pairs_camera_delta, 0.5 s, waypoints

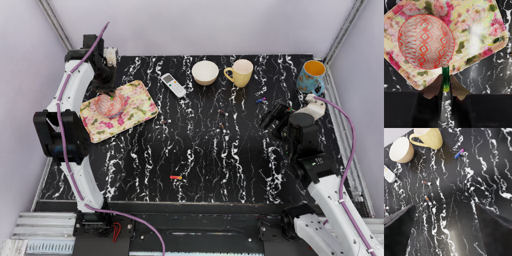R 267 -23 847, 7 -59 80, 90 38 20, 86. L -296 -131 1002, 6 11 99, 100 5 -6, 9. Camera 952, -4 -50 -87

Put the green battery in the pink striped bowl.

R: position x=+0 y=+0 z=+0 | L: position x=-43 y=-1 z=+55 rotation rx=-4.4 ry=-4.1 rz=-8.1 grip=-9
